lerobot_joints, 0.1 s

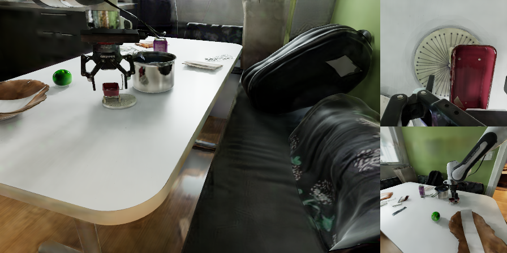R joints 8 44 4 -97 -7 137 -44, 635 117 39, -8 -7 -99, -86 51 3, 88. Camera 261 -506 314, 67 55 -50, 64 -76 3
{"j1.pos": 7.8, "j2.pos": 43.8, "j3.pos": 3.8, "j4.pos": -96.8, "j5.pos": -7.4, "j6.pos": 136.6, "j7.pos": -43.9, "grip.pos": 100}

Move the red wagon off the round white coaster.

{"j1.pos": 7.8, "j2.pos": 43.8, "j3.pos": 3.8, "j4.pos": -96.8, "j5.pos": -7.4, "j6.pos": 136.6, "j7.pos": -43.9, "grip.pos": 54}
